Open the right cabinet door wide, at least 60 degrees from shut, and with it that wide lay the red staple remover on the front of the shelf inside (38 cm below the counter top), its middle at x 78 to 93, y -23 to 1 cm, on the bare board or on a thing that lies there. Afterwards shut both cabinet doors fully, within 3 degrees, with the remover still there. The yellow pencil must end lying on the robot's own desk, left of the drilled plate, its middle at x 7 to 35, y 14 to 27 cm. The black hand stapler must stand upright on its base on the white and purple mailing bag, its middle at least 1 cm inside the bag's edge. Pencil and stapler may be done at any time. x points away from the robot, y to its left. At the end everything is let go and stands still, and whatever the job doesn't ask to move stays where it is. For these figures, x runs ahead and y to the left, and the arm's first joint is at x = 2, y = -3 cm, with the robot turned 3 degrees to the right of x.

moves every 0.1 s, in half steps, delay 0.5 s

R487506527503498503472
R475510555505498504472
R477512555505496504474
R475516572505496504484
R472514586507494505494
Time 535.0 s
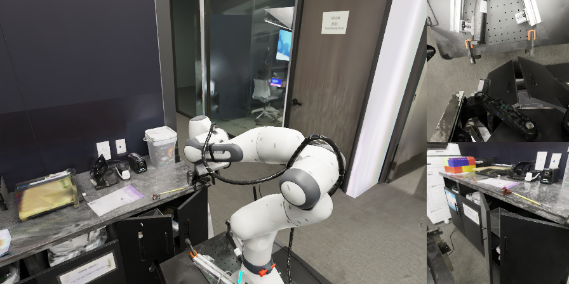C524 R489666494506599508410509457084e564589399

R467512599507494505500
R463512604507494505500
R461514607507494505500
R459514608509494505500
R471510581506494502500
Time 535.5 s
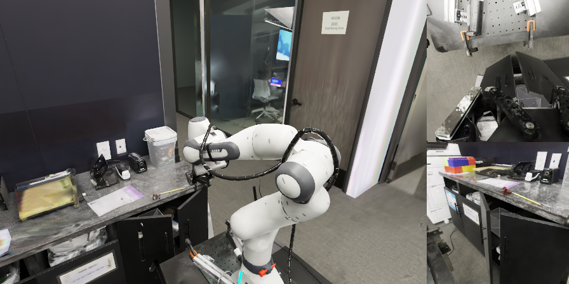C524 R483669503501599512411507456057e560585405

R471510581506494502500
R469510587507494503500
R465510598509492505500
R464514606509492505500
R463518608509492505500
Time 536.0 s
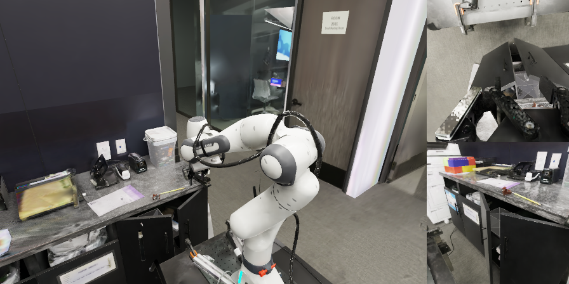C524 R477672518497599516411505454057e553580415

R461518609509494504500
R459518608509494504500
R458518610509492505500
R458518610509492505500
R471514583507494503500
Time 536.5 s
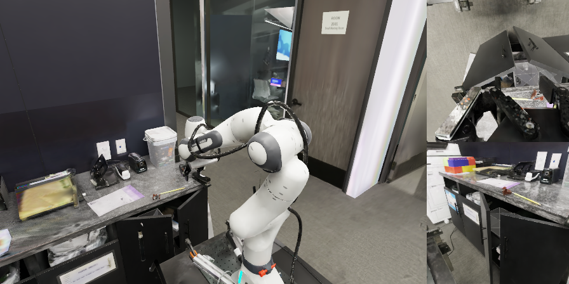C524 R471674532492598521413503452057e546577426

R471514583507494503500
R467512586509494504500
R465512598509492505500
R462516605511492506500
R461520609511492506500
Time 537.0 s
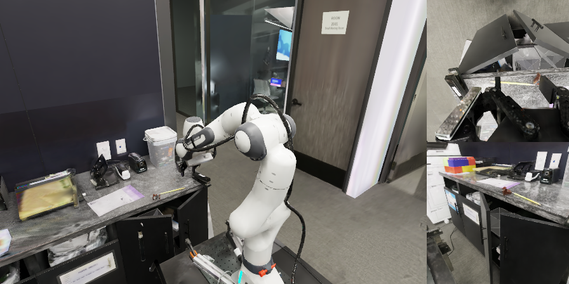C524 R463678549487596525414502449057e537576441

R458522610509492505500
R469516582507494505500
R467514582507494505500
R468512580506494507500
R466510577506494507500
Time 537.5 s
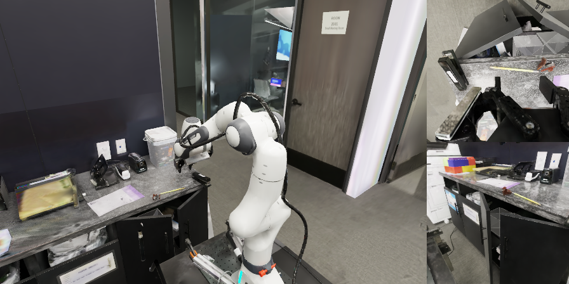C524 R458680562483594530415501447057e532578452

R470512574506496507500
R476510557504496506500
R479508550502496505500
R482506542502496505500
R483502539503498503500
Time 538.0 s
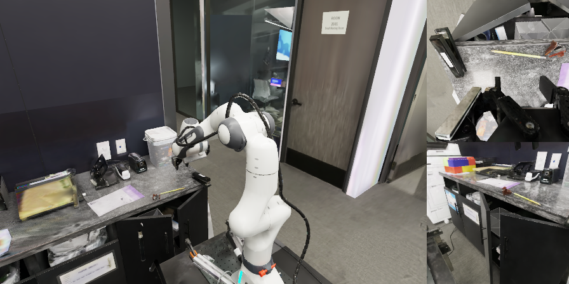C524 R452683577479592533417501444057e526581463

R485502535503498503500
R487504534
R488504532503496503500
R490504532503496503500
R490504531503496503500
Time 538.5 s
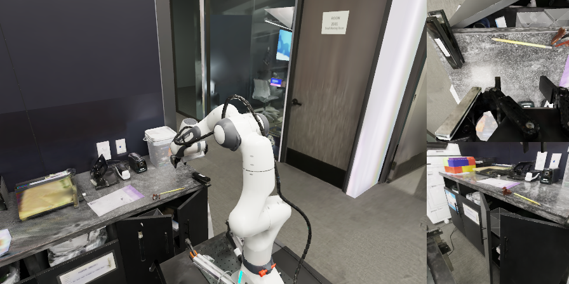C524 R449685583477591534417501444057e524584469

R491502522
R494502517
R495500513
R496500511
R496500509
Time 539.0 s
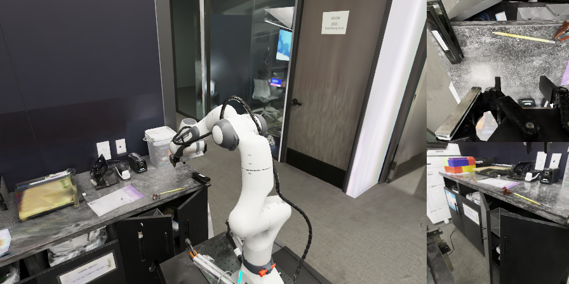C524 R447685587477591535418501443057e522585472

R496500509
R497500507
R496500505
R497500503
hold
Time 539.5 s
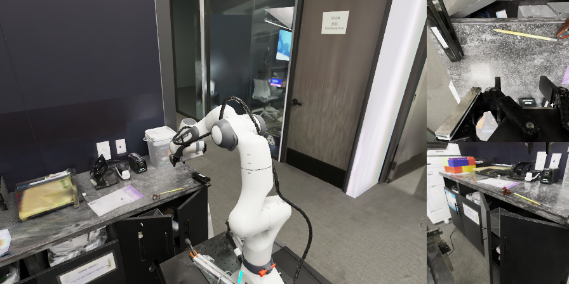C524 R447685588476590535418501443057e522586473

hold
hold
hold
R520518514
R541534528500498500500
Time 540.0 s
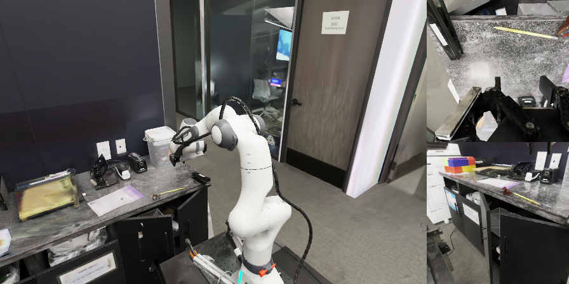C524 R446685589475590535419500442057e522587474

R544538532
R552548537
R552552537500496500500
R555556540
R542542531
R542542535500494500500
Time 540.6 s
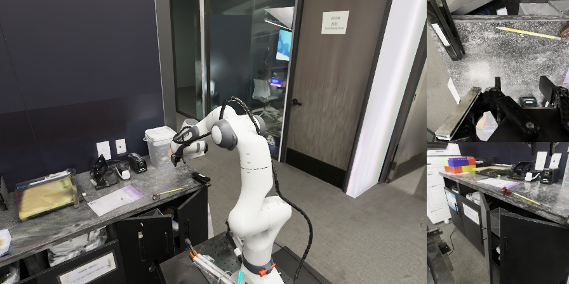C524 R450688592475590535419500442057e522588476

R541542537500494500500
R548548542500494500500
R538540536
R541544537500496500500
R537542538500494500500
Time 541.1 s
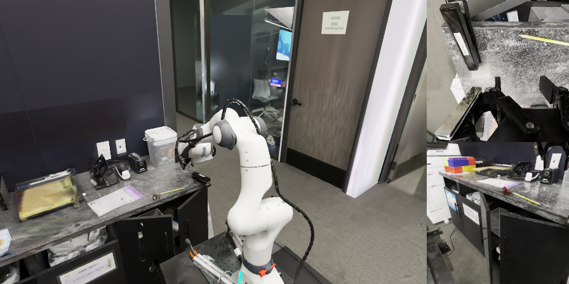C524 R461698599474590535420500440057e524591482

R537542538
R536538535
R522528526
R516522521500496500500
R511518517
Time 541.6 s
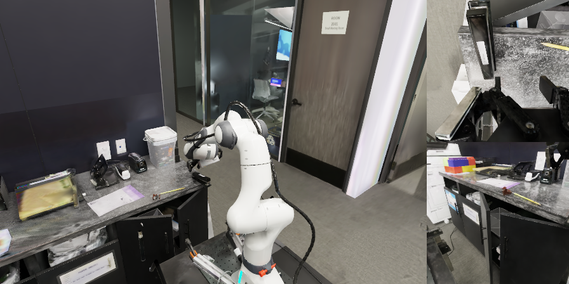C524 R470706606473590533422500438057e527595488

R510516514
R510514512
R510514512
R509512510
R509512510
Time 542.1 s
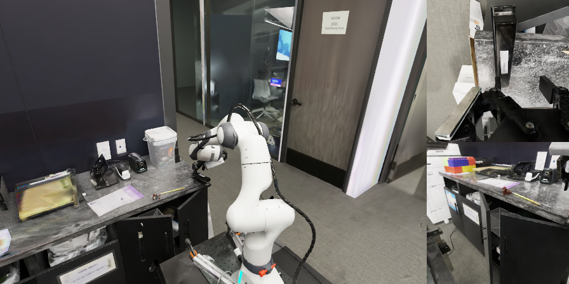C524 R477711611473590533423500437057e529599493

R507512509
R504510506
R500508504
R497504501
R496502500
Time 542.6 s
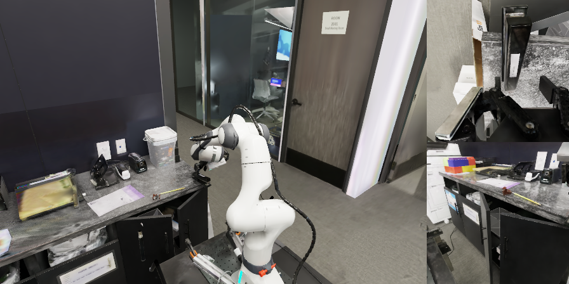C524 R479714613473590533423500436057e530601496

hold
hold
hold
hold
hold
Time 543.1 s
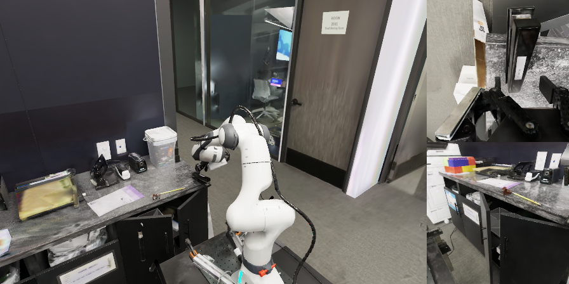C524 R480715614473590533423500436057e531602497

hold
R494516504500498500500
R488534510
R487550512
R489560513
R492546510
R495526509
R497508507501498498460
R498496506501498498460
R497494501501498498460
R498496499501498498460
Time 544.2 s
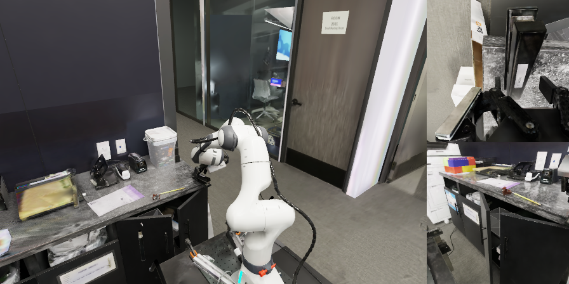C524 R479723615472591532424499435057e530605500

R499498497499498497466
R503500497499500497472
R503500497499500497472
R503500497499500497472
R503500497
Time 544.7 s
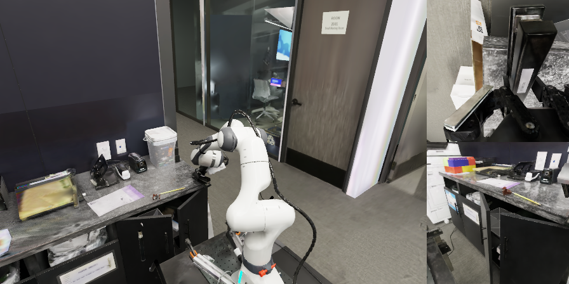C524 R478724616472590532424499435028e530607501

R503500497
R503500497
R503500497
R503470497
R503442497
R503416497
R505394498
R507408494
R507434492
R508460490
R509478488
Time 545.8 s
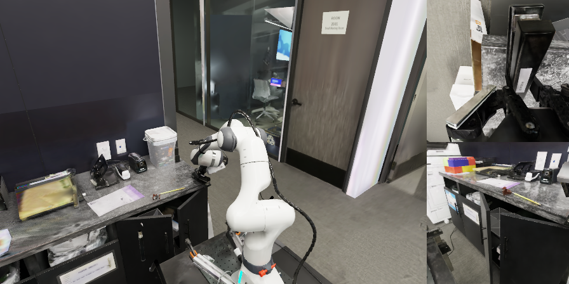C524 R477722616472590532425500434028e529606501

R509484488
R508484490
R508484490
R505484491
R504488491
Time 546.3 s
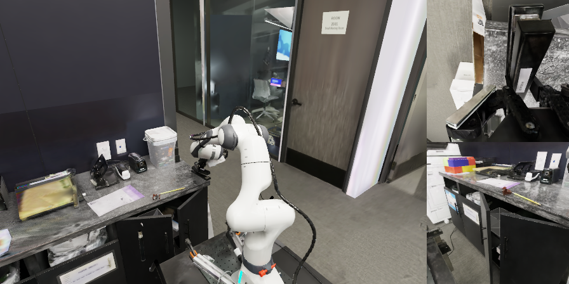C524 R477712617471590532425500433028e530602497

R503494493
R502500494
R501504498
R500504500
R499502504
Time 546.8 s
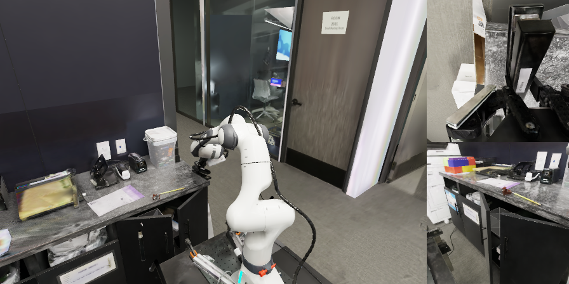C524 R478710616472591532424500435028e530601496

R499500504
R498500506
R498500506
R498500506
R498500506
